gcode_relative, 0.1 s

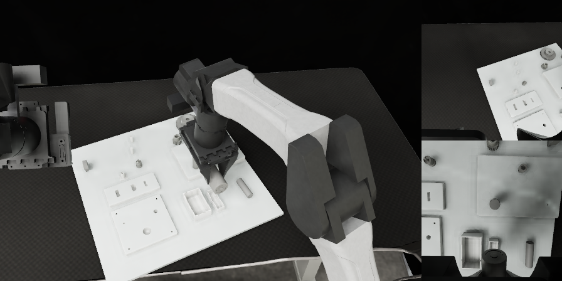R 382 -39 89, 19 8 -98, 40 -92 0, 29. L 341 255 213, 74 0 -68, 0 -100 0, 74. Camera -114 1 711, 69 -4 -72, -6 -100 0

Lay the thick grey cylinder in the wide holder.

T1 G91 G1 X-0.1 Y4.7 Z-2.3 A-0.1 B0.3 C0.3 S18.0
